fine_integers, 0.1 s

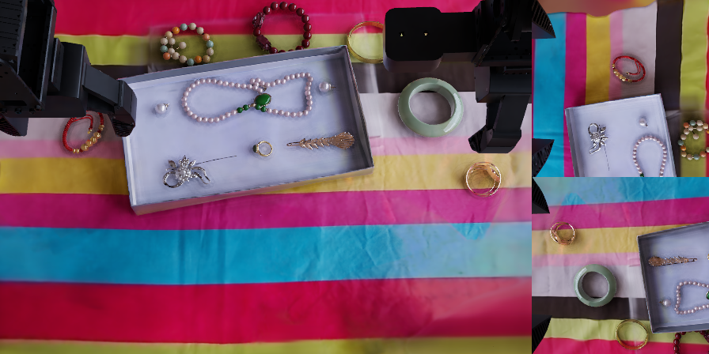R 480 -215 152, 12 0 -99, 99 0 12, 94. L 446 210 156, 0 0 -100, -2 -100 0, 94. Camera 145 7 851, 34 0 -94, -1 -100 -1
48000,-21533,15190,21624,21624,1312,9440,44644,20973,15618,31365,-312,39,9440

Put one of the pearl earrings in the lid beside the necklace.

47883,-21962,15405,21572,21633,1325,9426,44662,20986,15635,31365,-320,48,9406
